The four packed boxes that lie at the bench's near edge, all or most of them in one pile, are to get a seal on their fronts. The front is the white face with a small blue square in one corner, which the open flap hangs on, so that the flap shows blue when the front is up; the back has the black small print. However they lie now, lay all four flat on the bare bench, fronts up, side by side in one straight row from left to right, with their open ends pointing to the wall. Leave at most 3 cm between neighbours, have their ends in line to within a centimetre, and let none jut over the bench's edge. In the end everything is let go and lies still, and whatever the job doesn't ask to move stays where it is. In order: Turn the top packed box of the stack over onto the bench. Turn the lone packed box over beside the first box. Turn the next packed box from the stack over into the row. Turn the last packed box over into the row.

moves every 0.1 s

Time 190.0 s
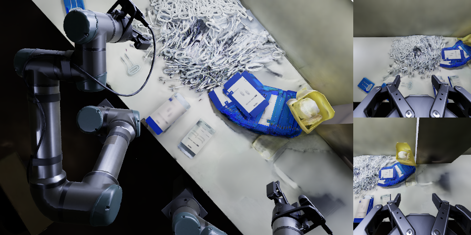C588 R591715198536587532565501424087 L471714335535588532567501426088

R490509506501499503467 L500509495497495500500
R481518511503498507467 L501518489495491500500
R467530519505497511468 L501529483492486500500
R461535522506497513483 L502532480492485501500
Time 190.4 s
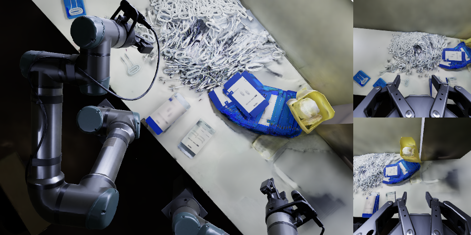C588 R583722202527589537567510426055 L471721331531590530576496435088

R454541526506496515500 L502539477489481501500
R452543527506495516500 L502542474488479501500
R450545528507495517500 L502546472487476500500
R450545528507495517500 L502547471487476501500
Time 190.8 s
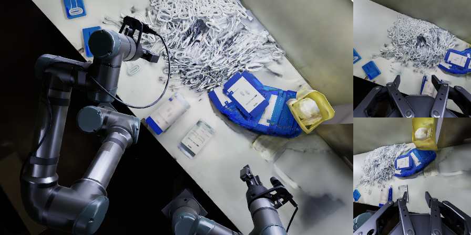C588 R566738212507589545567529431054 L472737322523595523590488458088

R451545528507496517500 L503548471487476501500
R451544528507496517500 L502547472487477501500
R450545528507496517500 L502547472487477500500
R450545528507495517500 L502547472487477500500
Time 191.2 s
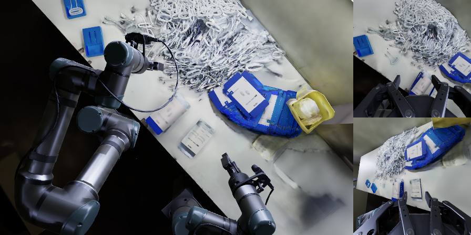C588 R549754222486584553562549439054 L473754311517598513598485489088

R450545528506495517500 L503548471487476501500
R451545528506495517500 L503548471487476501500
R450545528506495517500 L503548471486476501500
R450545528507495517500 L503548471486477500500
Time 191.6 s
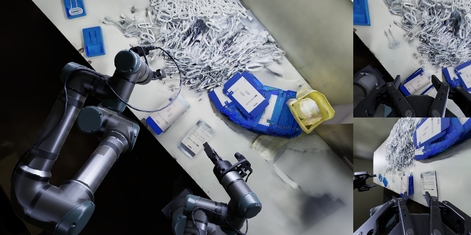C588 R531770233466574558553566447054 L473771301513599501597487521088

R451544527506496517500 L504547471486477500500
R452544527506496516500 L503547471487477501500
R456542527504496513500 L503545473488477501500
R458541528504497511500 L503543474488478501500
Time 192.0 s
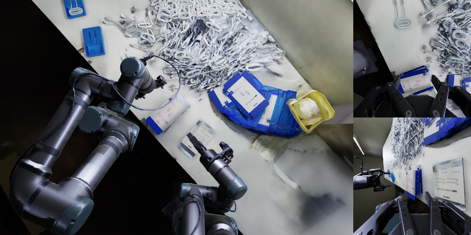C588 R514786243450562561542579455054 L474788290514598489587493549088

R464535528502498507500 L503533480491483500500
R467533527501499505500 L502525485493488500500
R477523522 L501519488495491500500
R483518517 L501520488494490500500
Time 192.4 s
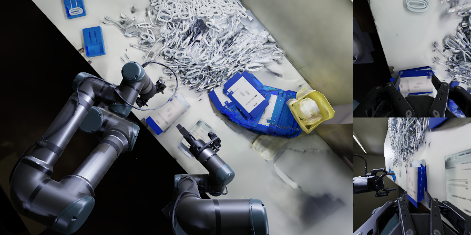C588 R503796252446558561538582457054 L475798285516597482578498563088

R493508509 L501513492496493500500
R497504504 L501506497498497500500
hold
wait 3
R496506506 L503510500
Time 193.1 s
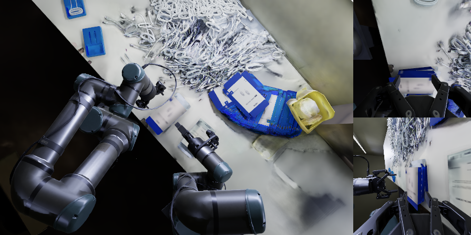C588 R502798253446558561538582457054 L475800283517597481575500566088

R492513512 L506520499
R488520518 L509530495
R487521519 L511531494
R488519517 L513522489
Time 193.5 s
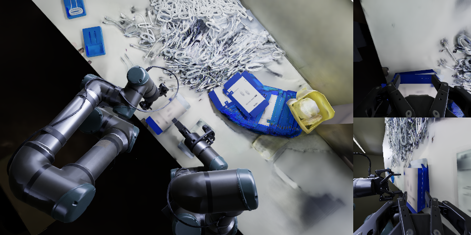C588 R498804259446558561538582457054 L479809282517597481575500566088

R490516515 L513511486
R495509508 L514502484
R498504504 L513501485
L512501485
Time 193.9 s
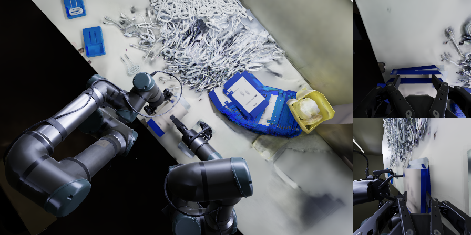C588 R496807262446558561538582457054 L483811277517597480575500566088

L511500487
L507500492
L504500497
hold
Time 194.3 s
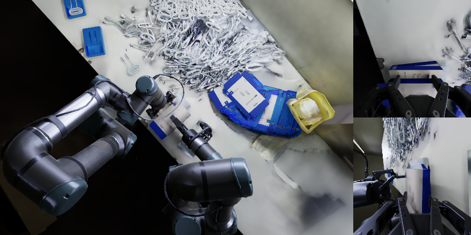C588 R496807262446558561538582457054 L486811274517597480575500566088

hold
hold
hold
R499492501500500500460 L499496501
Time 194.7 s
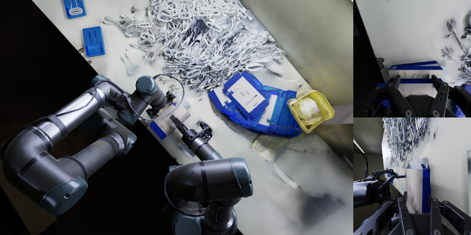C588 R496807262446558561538582457054 L486811274517597480575500566088

R498483502500500500460 L497492503
R498475502501500500460 L495486506
R498475501501500500461 L493484507
R499478500500500500475 L493484507
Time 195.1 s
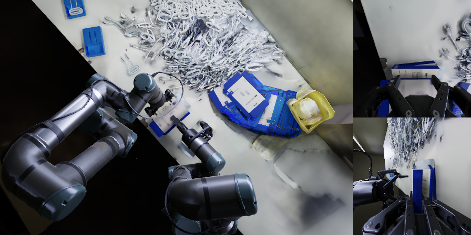C588 R496799263446557561538582457020 L484807276517597480575500566088

R499481500500500500479 L494486506
R499479500500500500480 L496489506
R499477500500500500480 L497491505
R499483500 L498495503
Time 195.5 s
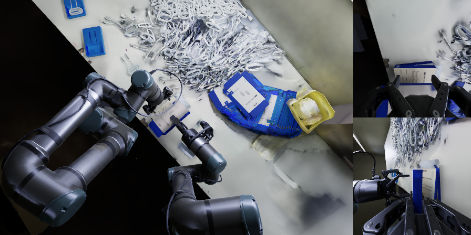C588 R496792263446558561538582457020 L483803278517597480575500566088

R500493500 L499498501
hold
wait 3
R506497494500494496490 L501500499
R512495488500488492490 L502500498
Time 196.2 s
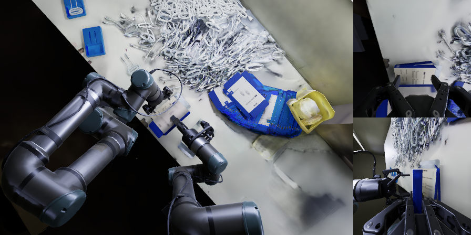C588 R497791262445559559542580458020 L483802278517597480575500566088

R522489479500480486490 L504499496499499499500
R527488475500476483490 L505499495
R532485471500472480490 L508499494498499498500
R532485471500472479490 L509499493
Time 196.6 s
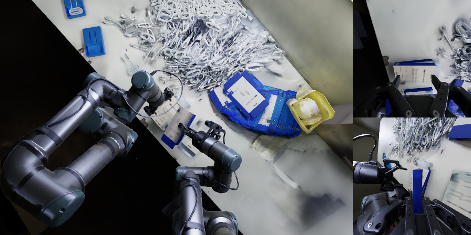C588 R506787252444572541569568474020 L485802276519596479574500567088

R533484470499471479490 L510499492498499498500
R534485470499471479490 L511498491498498498500
R535486469499471479490 L512498490497498497500
R534486469500471478490 L513499488497498498500
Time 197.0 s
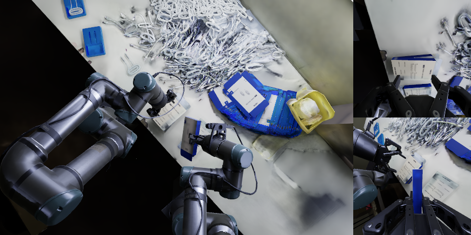C588 R518783241454586521588547502020 L489801273522595477573500569088

R535487469499470479490 L514500488497498497500
R535487469498469480490 L515500487497498497500
R535490467497468482490 L515501487497498497500
R535492466497468483490 L515502486497498498500
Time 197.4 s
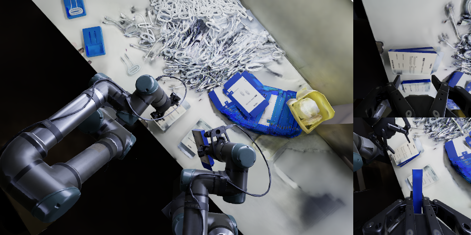C588 R531779229472596503590525537020 L494801269526593475571500570088

R535496465495467486490 L515504487497498498500
R536497465493466487490 L515505487497498497500
R536501464491466490490 L514506487497498497500
R535503464489466491490 L514506487497498497500
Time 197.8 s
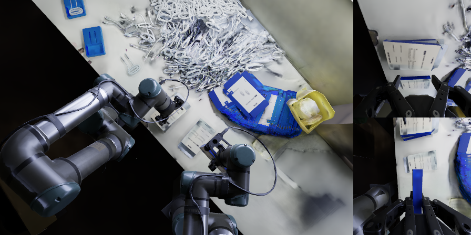C588 R544778217489598486570518569020 L500803264530591472569499572088

R534507463487467494490 L513507488497498498500
R534509463486467494490 L513508489497498498500
R533513463484468497490 L511509490497498498500
R531516463482468498490 L511508490498499498500
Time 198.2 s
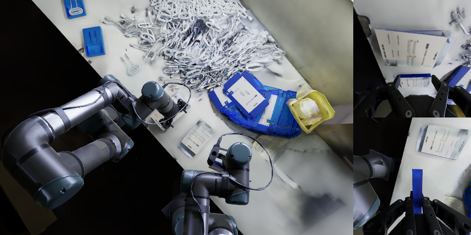C588 R556782203505594467538529588020 L504805261533590470567500574088

R530518463479469500490 L509508491498499498500
R530519463479470501490 L509508491
R530520463478470501490 L507508492498499499500
R529520464478470501490 L507508492498499499500
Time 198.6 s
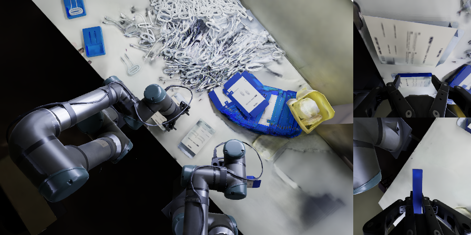C588 R566789190520583448504552585020 L507808258535588469566500575088

R529520464478470501490 L506507494
R529520465478471501490 L506507494498499499500
R530520464478471501490 L505506495
R530520465478470501490 L505506495499499499500
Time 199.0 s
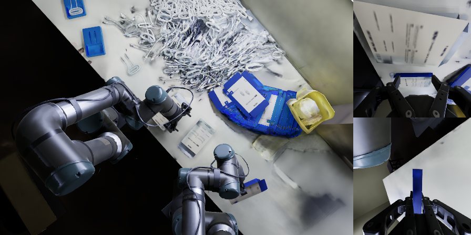C588 R577796177541567438475573563020 L510810256537587468565500576088

R525526470482475501490 L503505495
R520533476485479501490 L503504496499499499500
R511532487492489500490 L502503497
R506526494495494500490 L502503497
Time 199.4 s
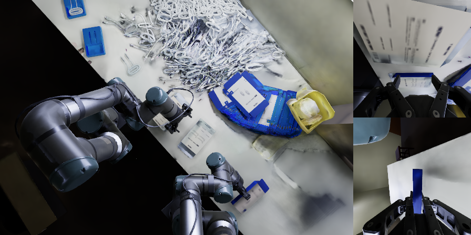C588 R583807169554558439462582543020 L511811255538587468565500576088

R501514500 L501502498
R501506499 L500502498
hold
hold
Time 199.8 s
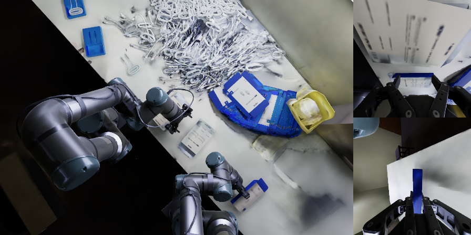C588 R584809169555557439462582542020 L511812255538587468565500576088

hold
hold
R500501500500500500535
R500503500500500500535
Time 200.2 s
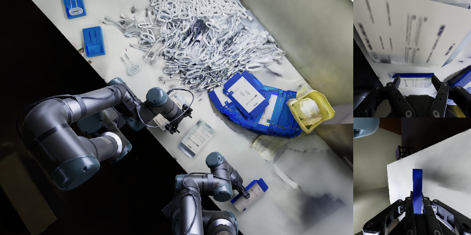C588 R584809169555557439462582542024 L511812255538587468565500576088

R500505500500500500535
R500506499500500500525
R498506501500500500514
R497505502
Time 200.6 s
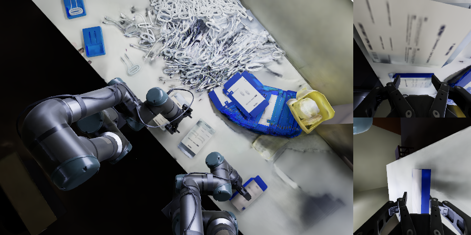C588 R583811170555557439462582542054 L511812255538587468565500576088

R491503509
R487501514
R483498520
R482496520
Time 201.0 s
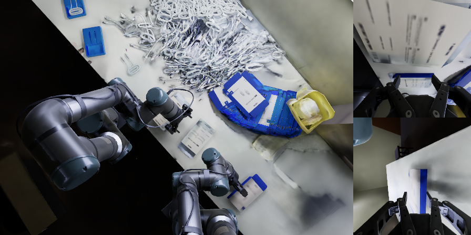C588 R579811174555557439462582542054 L511812255538587468565500576088

R483478519502502500500
R485462517504505500500
R487456520512515498500
R487464522518523496500
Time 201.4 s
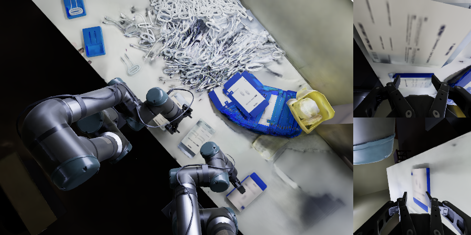C588 R574799181549562438468579553055 L511812255538587468565500576088

R488475522523529495500
R490480521523529495500
R491484521523530495500
R491484521523530495500
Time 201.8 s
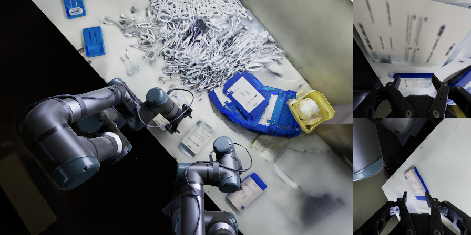C588 R570792189531576443498560580055 L511812255538587468565500576088

R491485521523530496500
R491486521522530496500
R490489521521531497500
R489491521519532497500
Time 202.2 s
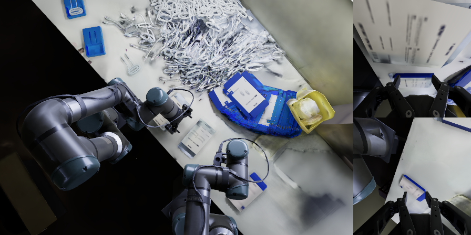C588 R567788196516589457533537587055 L511812255538587468565500576088

R489494521517533498500
R489496521516534499500
R488499520514535501500
R487501520513536502500
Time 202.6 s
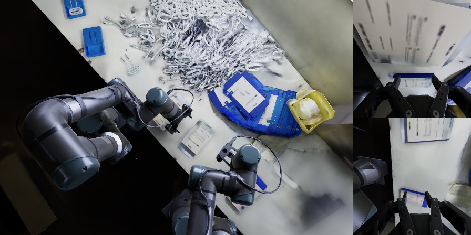C588 R562787204501596471567521571055 L511812255538587468565500576088

R487505520511536504500
R487508519510536505500
R486512518508536507500
R486513517507536508500
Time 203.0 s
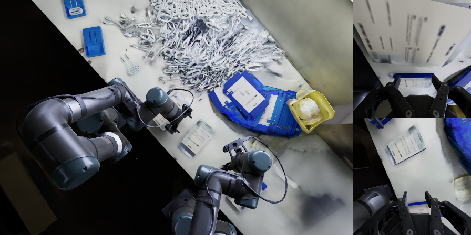C588 R558789211485598486591519537055 L511812255538587468565500576088

R486515517506536510500
R486516516506535511500
R485519516505535512500
R485520516504535513500
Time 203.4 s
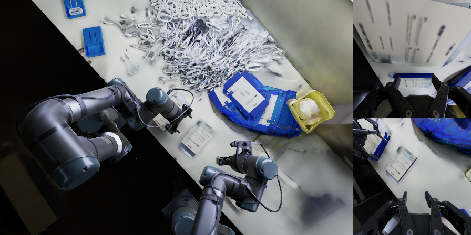C588 R553795217469595504595531496055 L511812255538587468565500576088

R485521516504535514500
R485521516504535514500
R486521514504534513500
R486521514503533513500
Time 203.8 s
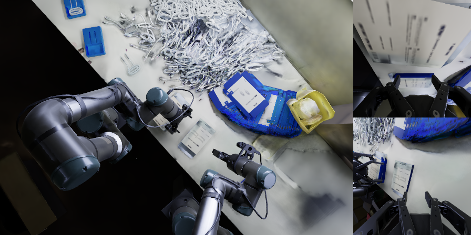C588 R548803222460588525579547460055 L511812255538587468565500576088

R489516511502525511500
R492512509502519509500
R497506504501509504500
R498503501500504502500
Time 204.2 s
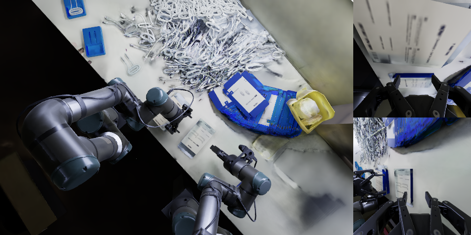C588 R545807225459584535564555446055 L511812255538587468565500576088

hold
hold
hold
hold
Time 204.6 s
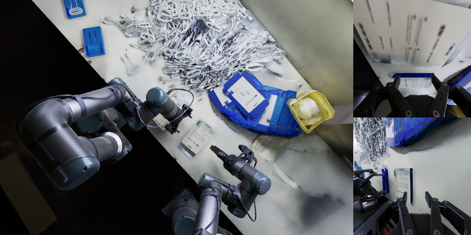C588 R545807225458584535564554446055 L511812255538587468565500576088

R497505503501500500460 L503505498
R494511506500500500460 L506510495
R490518507500500500460 L509516492
R489521508499500500461 L510518491
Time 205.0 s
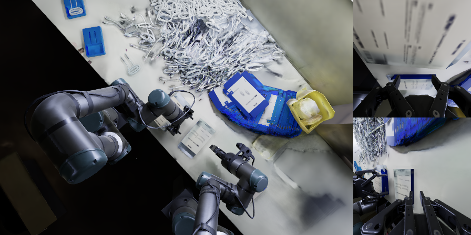C588 R543810227458584536564555446019 L513816253538587468565500576088

R489521507500500500475 L509518492
R490520507499500500487 L509516493
R493515505 L508510494
R495511504 L508505494
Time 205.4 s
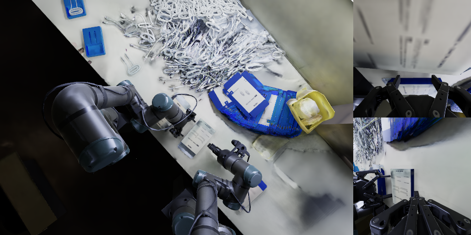C588 R540816230459584535564555446000 L516821250538587468565500576088

R495506503 L506501496
R493504504 L504500498
R493503504
R493502505
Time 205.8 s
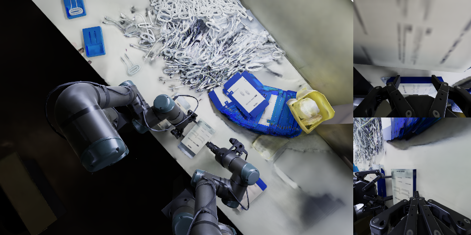C588 R538817232459584535564554446000 L517821249538587468565500576088

R496502502
R497501501
R500500500 L500500500
hold
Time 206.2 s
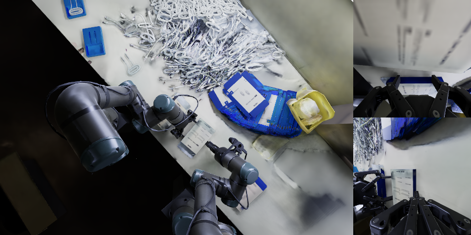C588 R538818232459584535564554446000 L517821249537587468565500576088

R504498497 L499500501
R507498494
R507499495
R503500498
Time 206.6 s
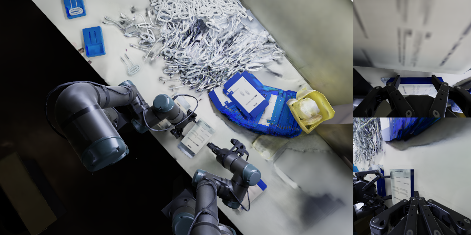C588 R539817231459584535564554446000 L517821249538587468565500576088

hold
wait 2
R500500500502500501500
R499499500503501503500
R499496500505500506500
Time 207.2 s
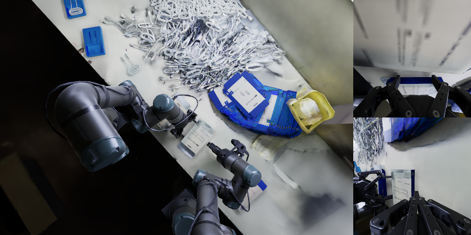C588 R539817231457582537563557447000 L517821250538587468565500576088

R499493499507500509500
R499489500509500511500
R499488501510500513500
R498487501511500513500
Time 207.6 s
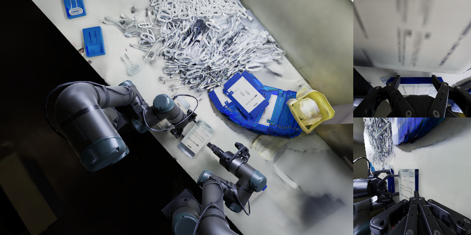C588 R539813231446571546554571455000 L517821250538587468565500576088

R498488502511500513500
R497489502510500512500
R497490502509500511500
R498494501505500506500
